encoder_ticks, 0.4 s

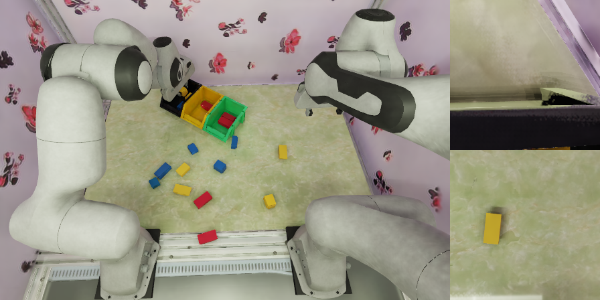R joints 0 -38 1 -158 -1 119 44, 327 -305 316, -2 -3 -100, 4 -100 3, 78. L joints -10 46 0 -99 -8 153 -14, 682 184 53, 14 -9 -99, 82 -54 17, 31. Camera -115 1 851, 51 -1 -86, -2 -100 0
2049,1613,2061,249,2035,3400,2553,78,1939,2566,2043,924,1955,3790,1885,31

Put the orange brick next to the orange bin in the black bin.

2049,1613,2061,249,2035,3400,2553,78,1934,2585,2045,936,1957,3798,1881,11
